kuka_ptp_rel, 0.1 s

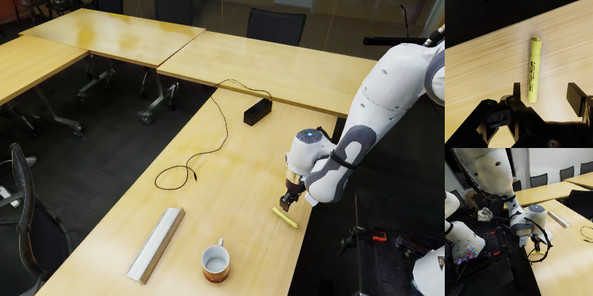R joints -30 31 3 -140 -12 170 11, 422 -196 112, 0 0 -100, 48 88 0, 57. Camera 488 425 976, 21 -68 -70, -96 -28 -2

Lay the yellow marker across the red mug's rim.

PTP_REL {A1 -0.35, A2 0.59, A3 0.27, A4 0.28, A5 0.20, A6 0.23, A7 -0.19}
GRIP(56.3)
